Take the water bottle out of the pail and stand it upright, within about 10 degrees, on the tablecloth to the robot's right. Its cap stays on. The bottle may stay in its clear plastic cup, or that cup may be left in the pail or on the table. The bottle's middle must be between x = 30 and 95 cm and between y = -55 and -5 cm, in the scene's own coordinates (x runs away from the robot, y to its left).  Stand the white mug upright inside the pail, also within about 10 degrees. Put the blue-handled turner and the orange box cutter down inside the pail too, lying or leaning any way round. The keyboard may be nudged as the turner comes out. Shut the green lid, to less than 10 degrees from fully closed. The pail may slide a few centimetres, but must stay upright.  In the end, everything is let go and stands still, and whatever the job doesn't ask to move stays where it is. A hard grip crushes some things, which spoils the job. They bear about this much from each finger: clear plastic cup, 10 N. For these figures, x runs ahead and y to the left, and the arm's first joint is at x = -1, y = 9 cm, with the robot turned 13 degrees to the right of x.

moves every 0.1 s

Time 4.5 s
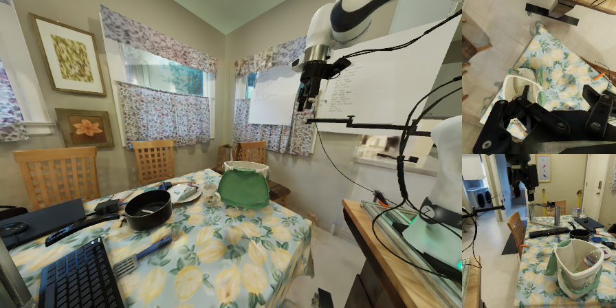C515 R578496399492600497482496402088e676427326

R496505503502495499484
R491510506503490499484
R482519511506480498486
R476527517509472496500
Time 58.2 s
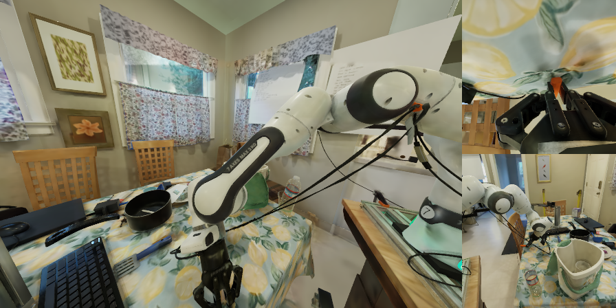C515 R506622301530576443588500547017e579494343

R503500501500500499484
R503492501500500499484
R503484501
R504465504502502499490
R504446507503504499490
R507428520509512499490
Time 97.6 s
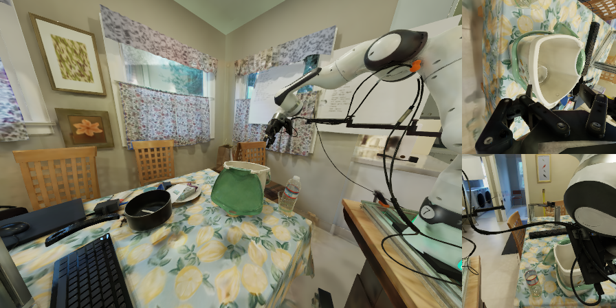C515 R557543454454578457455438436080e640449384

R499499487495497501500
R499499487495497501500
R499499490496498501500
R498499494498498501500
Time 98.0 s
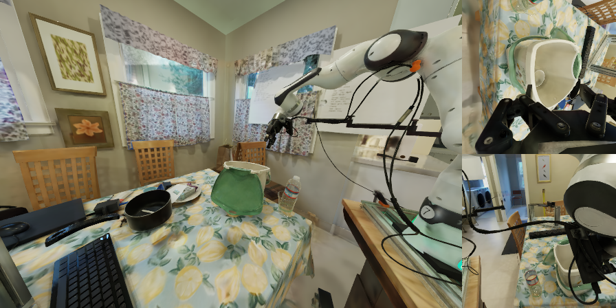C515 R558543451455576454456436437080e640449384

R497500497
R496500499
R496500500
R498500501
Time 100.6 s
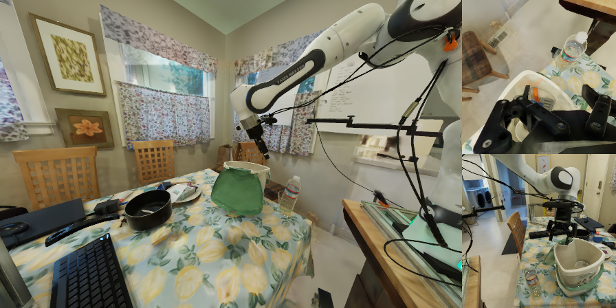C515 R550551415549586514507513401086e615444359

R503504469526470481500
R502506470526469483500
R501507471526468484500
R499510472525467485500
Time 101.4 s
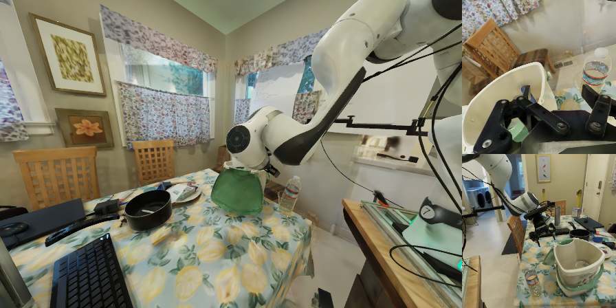C515 R547558400544548576568537436086e606446344

R494524475520462490500
R494527475519461491500
R494529475517460492500
R495532476514458493500e489508480
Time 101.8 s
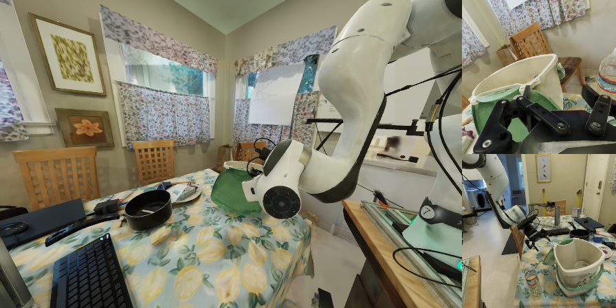C515 R544567394513525596591536479086e600450338

R495535476512457494500e489509481
R497539476509457494500
R498543474505456494500
R499548474501456494500
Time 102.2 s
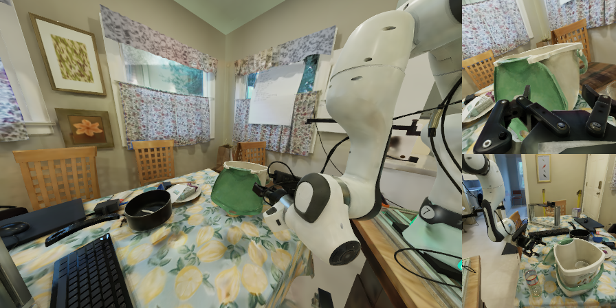C515 R540577389473513595593528522086e596455334

R500552474498456494500
R503558474494456494500
R505564473490457493500
R508553477490470495500
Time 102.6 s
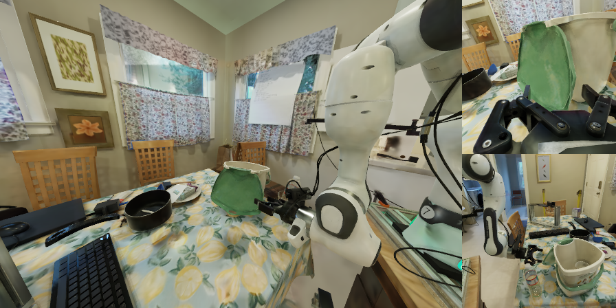C515 R537591385437516576577523559086e591461335

R511541481491483496500
R510525482492491498500
R507515482493494499500
R506510485494496499500
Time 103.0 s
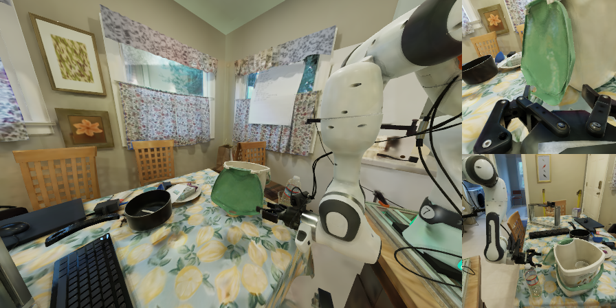C515 R538598383431519570572523565086e589465336

R507508487494497499500
R507508488494497499500
R508508488494497499500
R509508489495497499500
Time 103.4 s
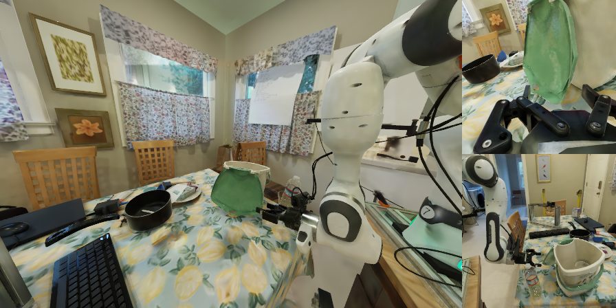C515 R538598382430519569571524566086e589465336

R509507491496498498500
R506504494497499498500
R502501497
hold
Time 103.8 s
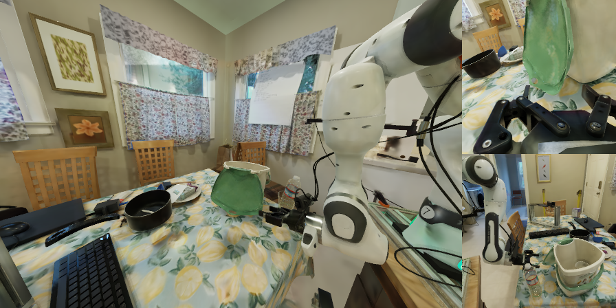C515 R540601380429523567570525566086e589465336

R498497500
R498496501
R498496501
R499497501
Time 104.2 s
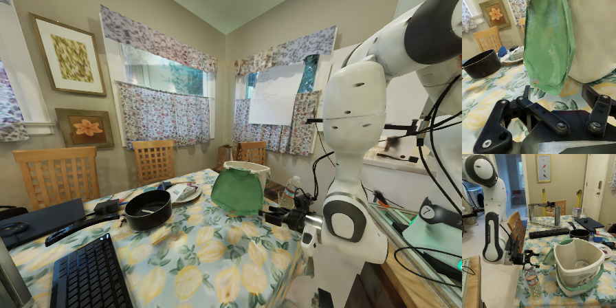C515 R540600380429523567570526566086e589465336

hold
hold
hold
hold
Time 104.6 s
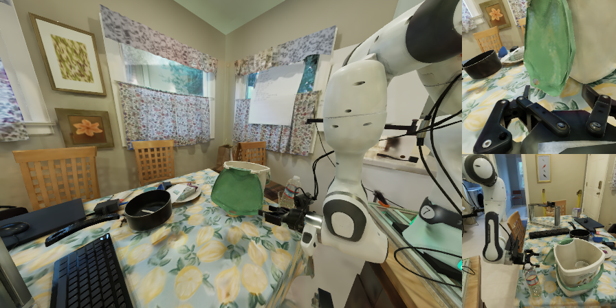C515 R539600380429523567570526566086e589464336

hold
hold
hold
hold
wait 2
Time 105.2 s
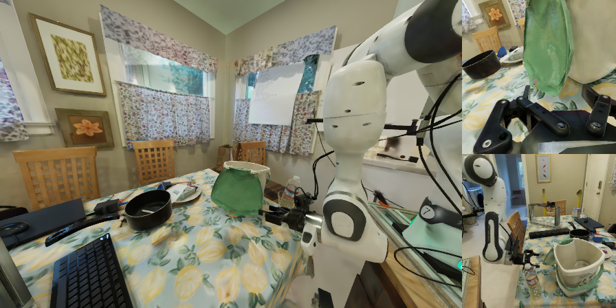C515 R540600380429523567571526566086e589464336

hold
hold
R491502506503497503500
R482503513505494505500
R476505520506491508500
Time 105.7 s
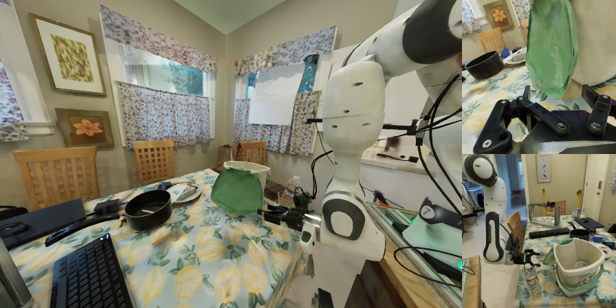C515 R538599380427522565569526568086e589464336

R473509525507491509500
R477513523506492508500
R480515518505493508500e480538488
R486514511503495506500e483532481
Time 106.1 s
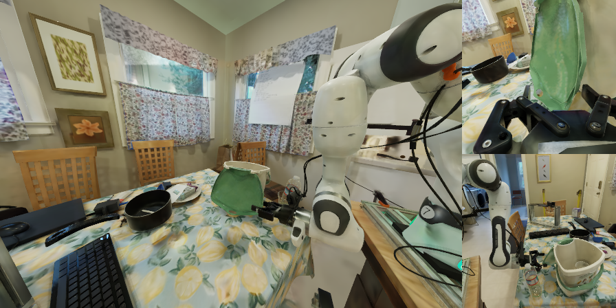C515 R532599388422513561562524575086e586470338

R489511504502496506500
R489506496500495506500
R491503492499496506500
R491499489497495507500e494511474
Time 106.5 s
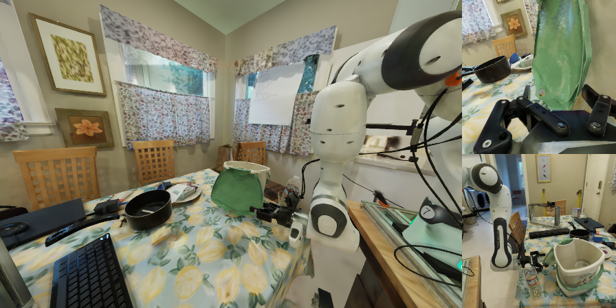C515 R530600387420511558559525576086e584473335

R491497485495494508500e495509472
R489493480493492510500
R489491475491491511500
R490486473489492512500
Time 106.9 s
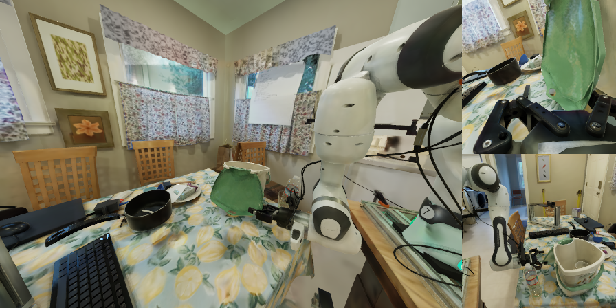C515 R526598382416509553553534578086e584473330

R491481473487494513500e504492474
R491474472484497514500e508484473
R489468469483498515500
R491462471482502515500
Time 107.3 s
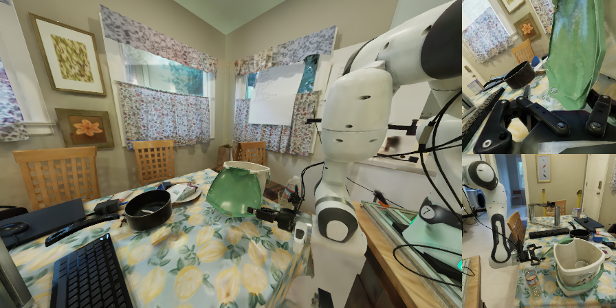C515 R523593374413507548545551574086e586469326

R493460475481506514500
R495459480481509514500
R496459484481511513500
R499463489483512512500
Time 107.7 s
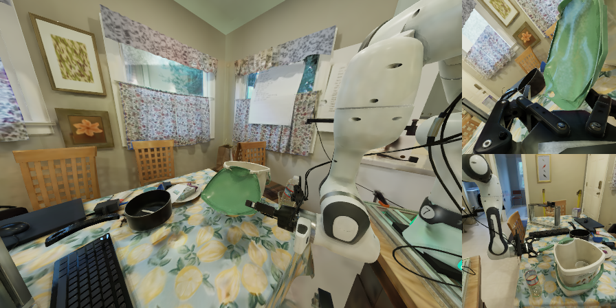C515 R520583367415505553542567561086e591461325

R501467493485513511500
R503474497487511509500
R504480499489510508500
R505488502492507506500
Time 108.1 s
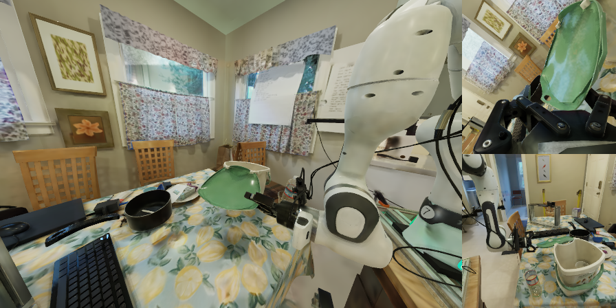C515 R519576365420504559541576550086e596455324

R505494503495505504500
R506497503497504503500
R506499503497504502500
R505499503497504502500
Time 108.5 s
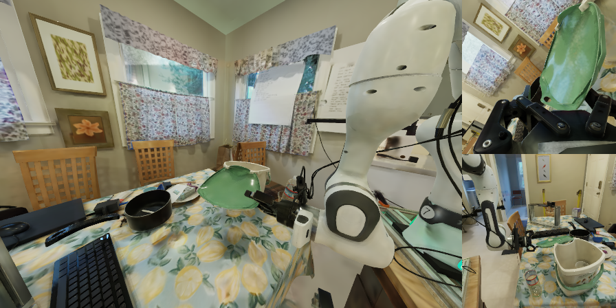C515 R519575365420505560541578548086e596454324

R505499502497503502500
R504499501498502502500
R503499500
hold
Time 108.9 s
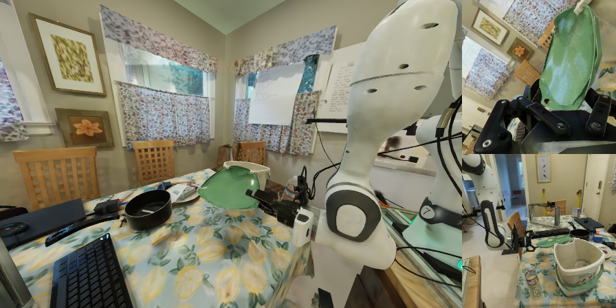C515 R520575366422505562541579545086e597453324

hold
hold
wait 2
R499495498499502501500
R498491498497504503500
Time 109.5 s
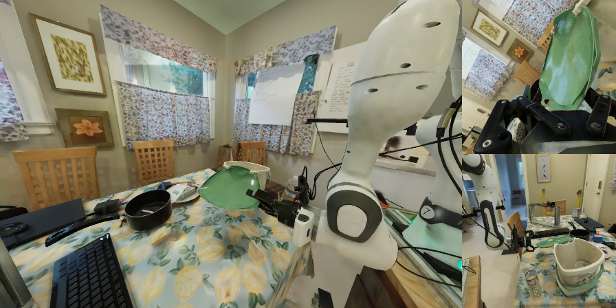C515 R521574366423505563541580544086e597453324

R498483498493508505500
R496477498491511507500
R495470499487515509500
R494465500485518510500
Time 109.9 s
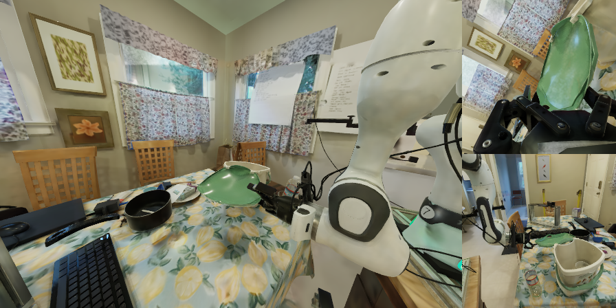C515 R521568365430505572539586532086e601449323

R495461504483521510500
R496459508481523511500
R498457513479526510500
R499456517478528510500
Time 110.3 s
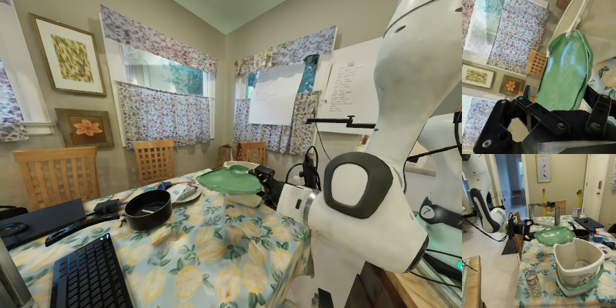C515 R523556366449513585533594505086e610441324

R500456522477529507500
R501456524477529505500
R502458529476529503500
R503459532475528502500
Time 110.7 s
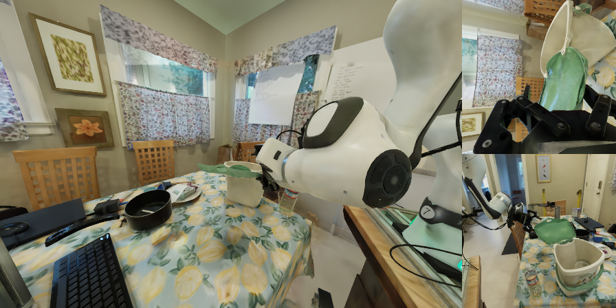C515 R526544372477533591521594472086e621434327

R504462536474526501500
R505464540474525500500
R507469544473523500500
R508473547473521500500
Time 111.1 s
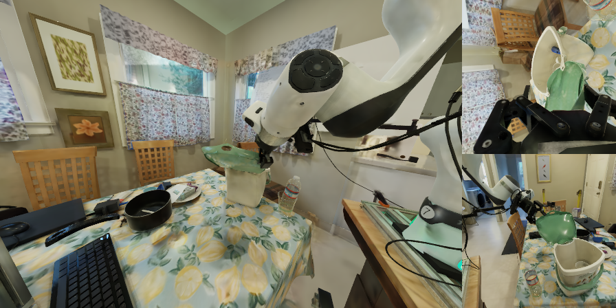C515 R530536380498555584508583445086e630430330

R508480549473519500500
R509485550473518501500
R508491549472518503500
R507496548472518505500
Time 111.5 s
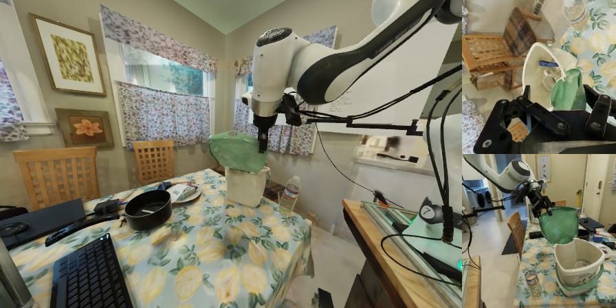C515 R536530392513580558487560421086e635429334

R506500546471519508500
R505503544471521510500
R504506542471523512500
R502507542471524513500
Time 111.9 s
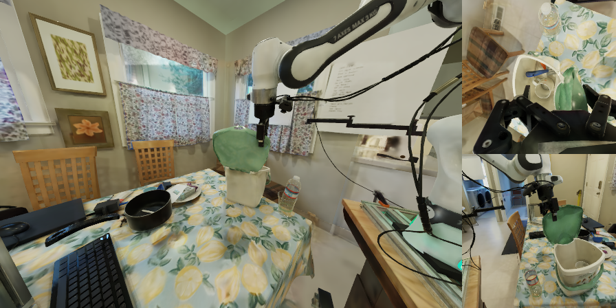C515 R540531401513596526460529413086e636429339

R499510542472524514500
R498512542472525515500
R498515543472525515500
R499516543471525515500
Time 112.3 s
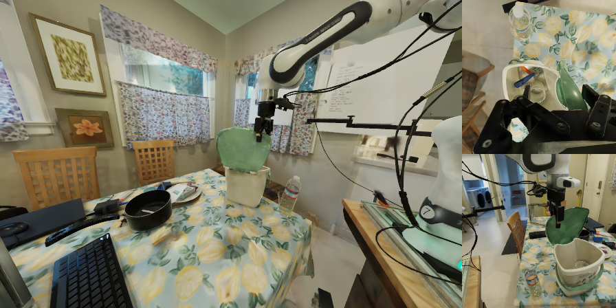C515 R541532408497600493434493425086e636430345

R501519544471523516500
R503521544470522517500
R506525545471518519500
R508528546472514521500
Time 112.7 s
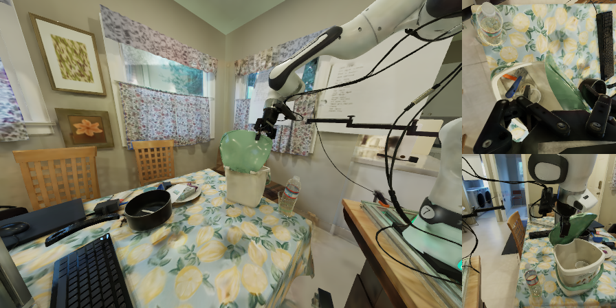C515 R542536417471590467424458451086e634433353

R510534544475510524500
R510538543477507526500
R510541538481505525500
R509541533484504525500
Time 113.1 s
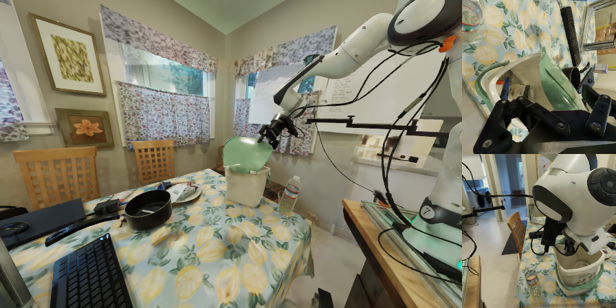C515 R546544426444569453435429473086e632439365

R507539527487504523500
R504536523489503521500
R503531518491502518500
R502526515493502515500
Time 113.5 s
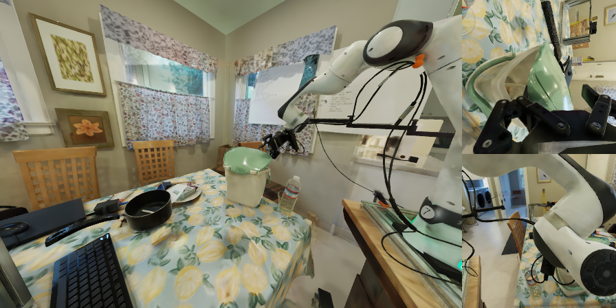C515 R547552431430552451448416485086e631445375

R506516516496500510500
R510508517498499506500
R518497521499498504500
R525491525500498503500
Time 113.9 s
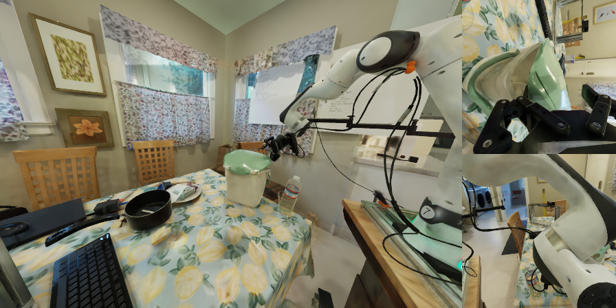C515 R549554433425545451454412489086e631449379

R533482528500497502500
R539475529500497500500
R538474525500496499500
R534476519500496498500
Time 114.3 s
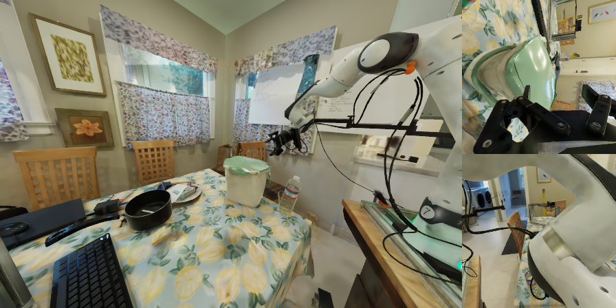C515 R557545442423542452458410489086e635448380

R524487511499496497500
R517497505499496496500
R513505501498496496500
R512509500498496495500
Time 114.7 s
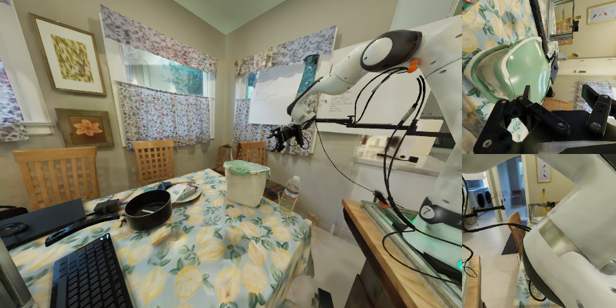C515 R559540443423542452459410488086e637447380

R512509501498496495500
R512509501498497496500
R510508503499497497500
R507507504
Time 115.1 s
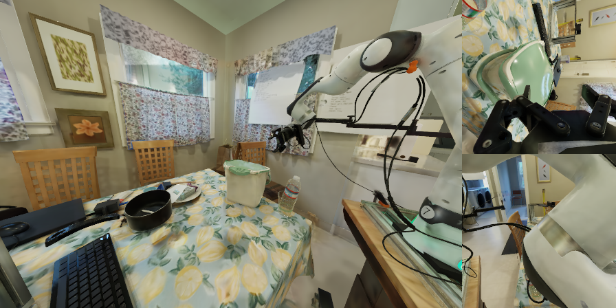C515 R561542443425544450456411488086e637447380

R504506504
R501504503
R499502502
hold
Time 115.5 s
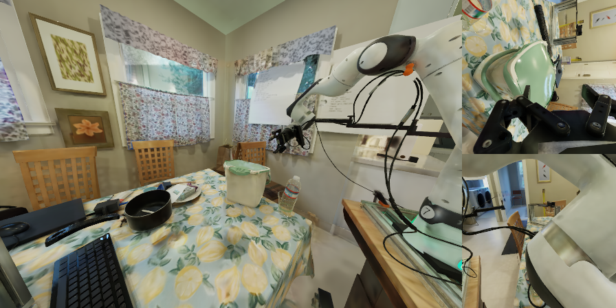C515 R562543444426544449455411488086e637448382

R499498500
R499498499
R500498499
R500499498
R500499498
R500499498
R500499498
R500499498
R500499498
R500499498
R500499498
R500499498
R500499498
R500499498
hold
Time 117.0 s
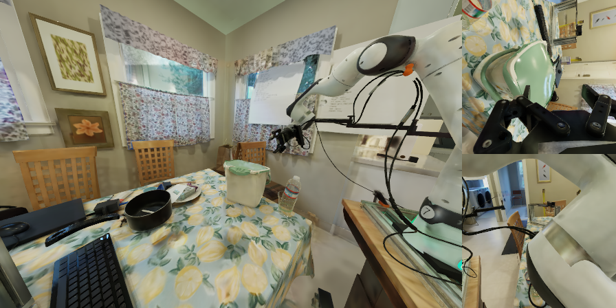C515 R562543444426544449456411488086e637449382

hold
hold
hold
hold
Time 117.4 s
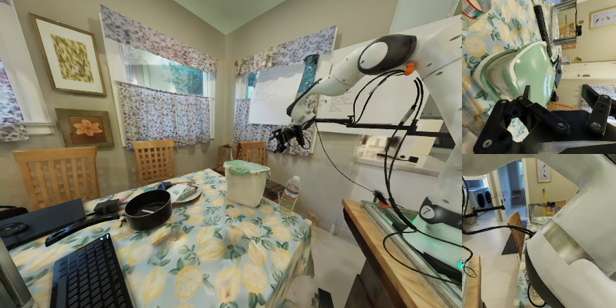C515 R562543443426544449456411488086e637448382

done
